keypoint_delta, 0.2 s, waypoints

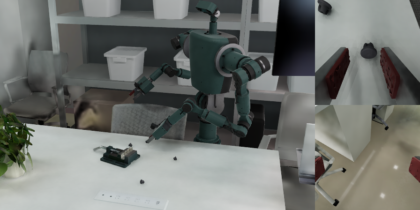R -159 759 2249, -74 63 -24, -30 1 95, 86. L -39 842 1779, -67 71 21, 30 0 95, 30. Camera 870, 0 34 94, 100 0 0

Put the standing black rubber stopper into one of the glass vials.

L497502501500500496502501504
